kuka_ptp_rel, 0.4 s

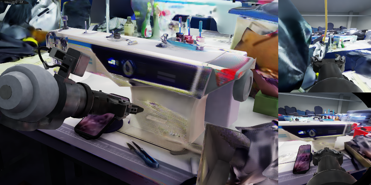R joints 94 -63 -74 83 8 -23 -68, 246 -748 93, 89 -19 -42, -20 -98 2, 0. L joints 38 -47 -4 -112 -59 33 -33, 655 205 226, 95 -14 -28, -15 -99 0, 90. Camera -294 -1108 419, 76 51 -40, 56 -83 0

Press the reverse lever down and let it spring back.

R: PTP_REL {A1 -2.27, A2 0.73, A3 -1.88, A4 1.68, A5 1.89, A6 -2.47, A7 1.10}
